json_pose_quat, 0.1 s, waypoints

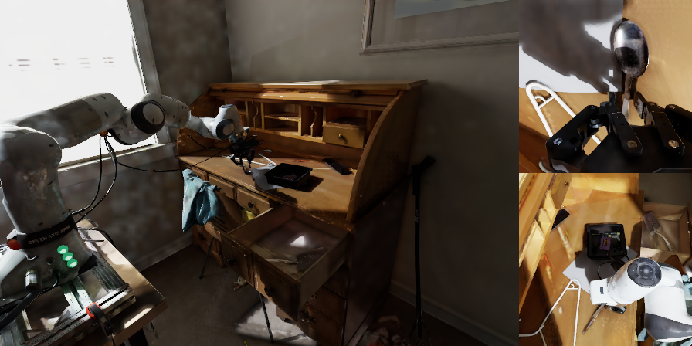R 853 101 364, 26 -1 -97, -80 56 -22, 28. Camera -43 -804 847, 69 62 -38, 65 -76 -6
{"arm": {"position": [0.853, 0.101, 0.364], "rotation": [0.114, -0.465, 0.875, -0.065], "gripper": 0.028}}

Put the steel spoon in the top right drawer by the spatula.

{"arm": {"position": [0.854, 0.104, 0.361], "rotation": [0.120, -0.466, 0.875, -0.048]}}
